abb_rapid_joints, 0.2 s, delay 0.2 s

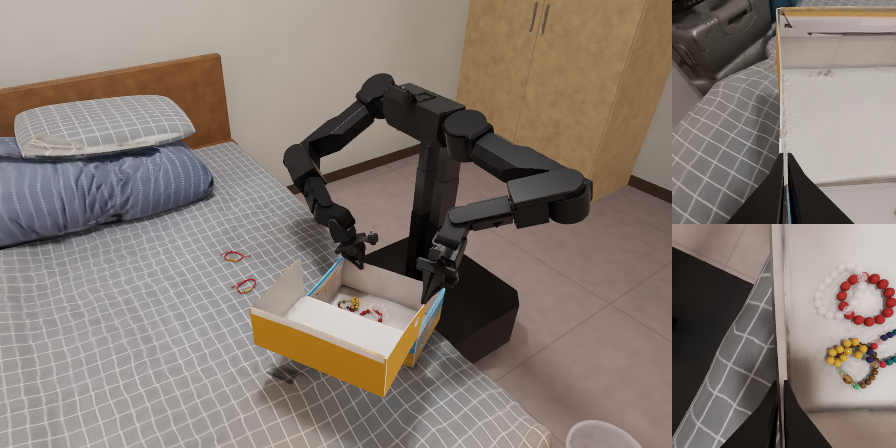R joints -59 7 89 -79 -53 41 51, 319 131 94, -20 43 -88, 90 43 0, 4. L joints 70 -85 -95 123 111 59 10, 387 482 255, 78 36 -52, 42 -91 1, 3. Camera 1067 1112 1097, -46 -69 -56, -83 55 0
T_ROB_R: MoveAbsJ [-58.8,6.7,89.1,-78.7,-52.7,40.6,50.6], vmax, fine, tool0;
T_ROB_R: g_MoveTo 3.9;
T_ROB_L: MoveAbsJ [70.1,-84.7,-94.8,122.6,111.4,58.5,9.6], vmax, fine, tool0;
T_ROB_L: g_MoveTo 2.9;

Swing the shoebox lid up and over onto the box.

T_ROB_R: MoveAbsJ [-58.8,6.7,89.2,-78.8,-52.7,40.2,50.6], vmax, fine, tool0;
T_ROB_R: g_MoveTo 0.0;
T_ROB_L: MoveAbsJ [52.4,-81.0,-100.8,127.5,125.4,57.7,63.9], vmax, fine, tool0;
T_ROB_L: g_MoveTo 0.0;
